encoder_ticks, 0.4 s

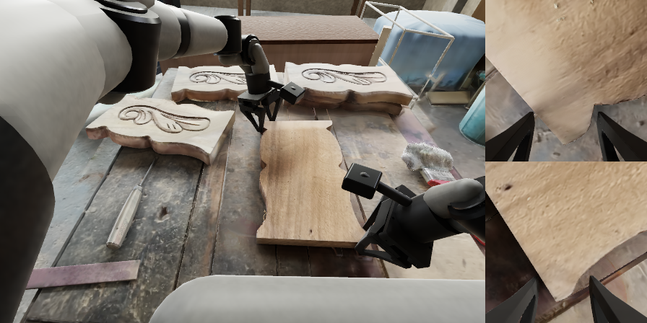R joints -106 87 -116 -142 64 43 -10, 249 -150 31, 18 30 -94, 82 -57 -2, 44. L joints -83 8 -85 -44 21 -17 -74, 567 2 27, -16 -21 -96, -78 62 -1, 53. Torso joints 479. Base. Camera 63 57 407, 69 1 -72, 2 -100 1
837,3034,724,428,2776,2539,1930,44,1100,2137,1083,1551,2287,1855,1201,53,479,0,0,2048

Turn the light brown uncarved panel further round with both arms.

790,3065,750,413,2785,2588,1883,45,1079,2139,1084,1546,2294,1855,1182,54,479,0,0,2048
